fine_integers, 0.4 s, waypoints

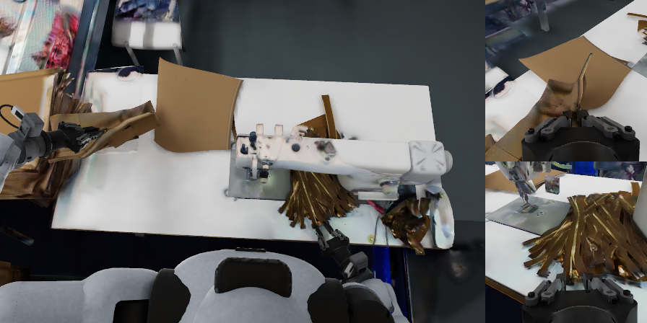R 240 -230 12, 74 37 -56, 44 -90 0, 25. L 444 443 232, 51 -46 -73, -68 -73 -2, 10. Camera 58 11 1176, 31 2 -95, 5 -100 0
24036,-23034,1230,-25322,-5949,-13468,2530,44437,44257,23193,25116,-10082,10087,957

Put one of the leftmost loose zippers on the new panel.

23119,-23375,3054,-25324,-5949,-13460,0,39814,35936,22159,21192,-14661,8563,0
